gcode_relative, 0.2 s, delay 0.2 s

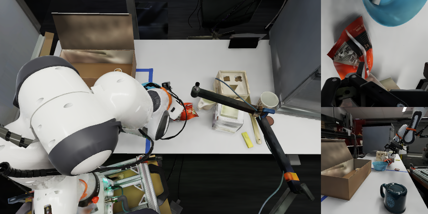R 276 -440 162, 41 -38 -83, 86 -12 49, 89. Camera -167 -259 1012, 43 -13 -89, -28 -96 0

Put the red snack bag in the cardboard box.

G91 G1 X-11.9 Y-2.7 Z-9.5 A-0.1 B-0.1 C0.5 S89.0
